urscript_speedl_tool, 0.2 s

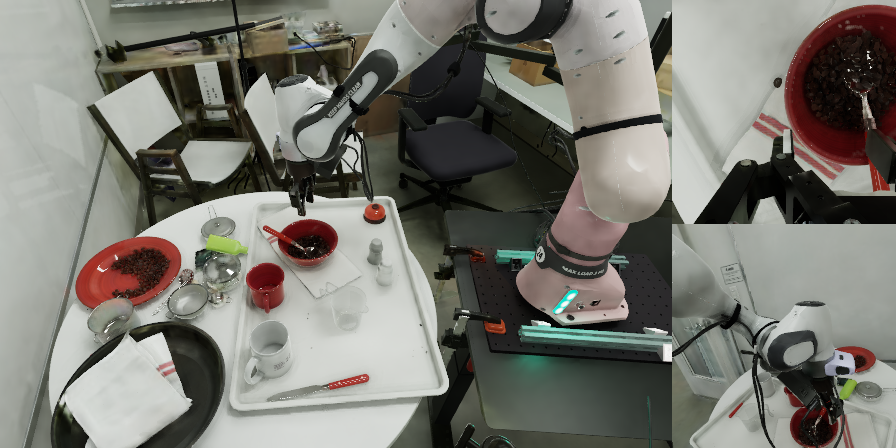R -82 640 789, 3 100 -1, -31 0 -95, 55. Camera 778, 0 67 75, 100 0 0

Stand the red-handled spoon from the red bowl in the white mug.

speedl(in_tool([-0.097, 0.092, -0.018, -0.01, 0.18, -0.17]), a=5)
rq_move(100)
